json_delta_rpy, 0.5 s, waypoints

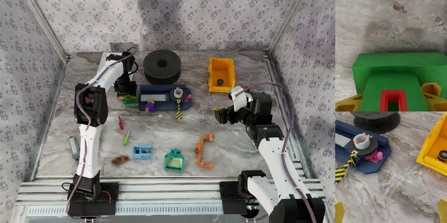R 293 -229 188, 74 42 -53, 49 -87 -1, 80. L 440 195 39, -2 0 -100, 0 -100 0, 34. Camera -161 -6 947, 49 1 -87, -1 -100 -1

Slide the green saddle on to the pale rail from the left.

{"right": {"position": {"x": 0.0, "y": 0.0, "z": -0.1}, "rotation": {"roll": 0.0, "pitch": 0.1, "yaw": 0.0}}, "left": {"position": {"x": -2.7, "y": -0.2, "z": 8.3}, "rotation": {"roll": -0.1, "pitch": -0.9, "yaw": 0.3}, "grip": 0.23}}
